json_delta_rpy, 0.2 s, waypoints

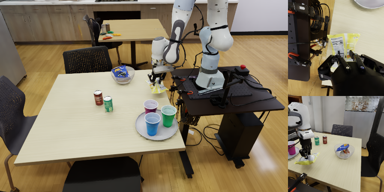R 359 -26 93, 0 1 -100, 97 24 0, 42. Camera 578 1133 859, -9 -80 -60, -99 11 0

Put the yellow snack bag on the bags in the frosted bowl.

{"arm": {"position": {"x": 2.1, "y": -0.2, "z": -0.1}, "rotation": {"roll": 0.0, "pitch": -0.2, "yaw": 0.0}, "grip": 0.29}}
